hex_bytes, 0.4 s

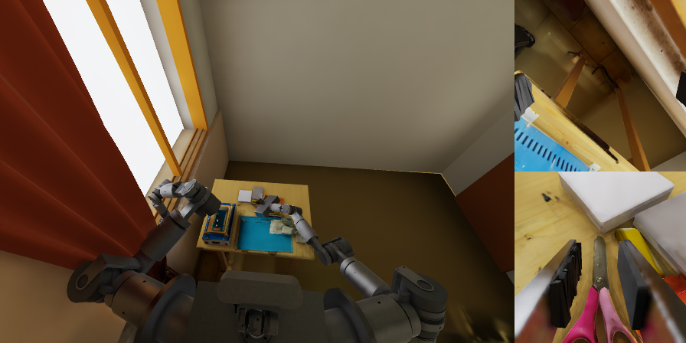R 4 1236 766, -61 62 50, 62 -1 78, 24. L -488 1146 558, 1 100 1, -71 0 71, 96. Camera 1277, 1 76 65, 100 -1 0

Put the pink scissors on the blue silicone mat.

7D27FC829800800800BFF800800800800800800002
